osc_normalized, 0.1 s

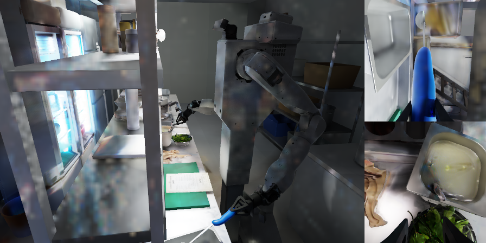R 349 -451 228, 69 -12 -71, -1 -99 16, 35. L 180 496 156, 94 32 -12, 12 4 99, 20. Camera 472 1241 856, -9 -94 -34, -100 10 0

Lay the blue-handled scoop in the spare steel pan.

[-0.003, -0.044, -0.004, 0.015, 0.015, -0.042, 0.23, -0.001, 0.004, 0.002, 0.001, -0.003, 0.007, 1.00]
